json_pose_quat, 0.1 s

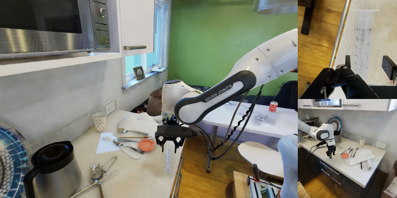R 489 -17 66, -1 0 -100, 95 32 -1, 56. Camera 335 548 554, 40 -85 -36, -90 -43 1
{"arm": {"position": [0.489, -0.017, 0.066], "rotation": [0.002, -0.581, -0.814, 0.002], "gripper": 0.056}}

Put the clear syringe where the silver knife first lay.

{"arm": {"position": [0.489, -0.017, 0.032], "rotation": [0.002, -0.587, -0.809, 0.002]}}
